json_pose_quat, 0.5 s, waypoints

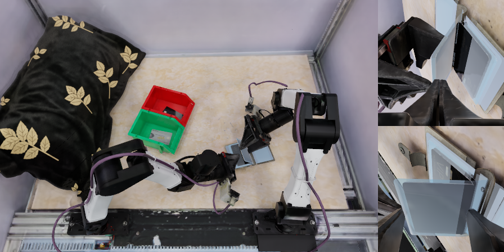R 264 -205 41, -21 77 -60, 14 -58 -80, 59. L 211 -166 62, 27 -87 -42, -12 40 -91, 0. Camera -161 -34 953, 49 4 -87, 0 -100 -4
{"right": {"position": [0.264, -0.205, 0.041], "rotation": [0.444, -0.887, -0.110, 0.061], "gripper": 0.059}, "left": {"position": [0.211, -0.166, 0.062], "rotation": [0.081, -0.126, 0.832, -0.533], "gripper": 0.000}}

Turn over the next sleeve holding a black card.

{"right": {"position": [0.265, -0.205, 0.049], "rotation": [0.512, -0.851, -0.098, 0.066], "gripper": 0.053}, "left": {"position": [0.212, -0.183, 0.059], "rotation": [0.082, -0.126, 0.834, -0.531]}}
